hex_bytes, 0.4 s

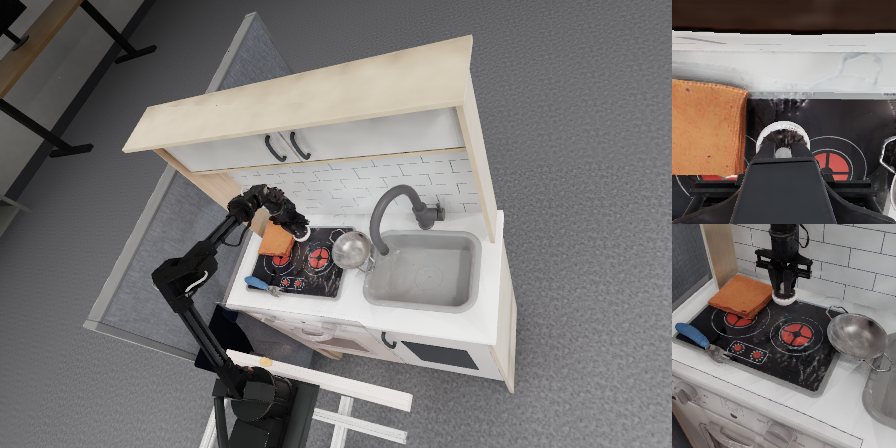R -430 700 512, 1 100 0, 97 0 -25, 15. Camera 764, -35 76 54, 91 42 0

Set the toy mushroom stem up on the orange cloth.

7E67F47857FD8087FFFFF
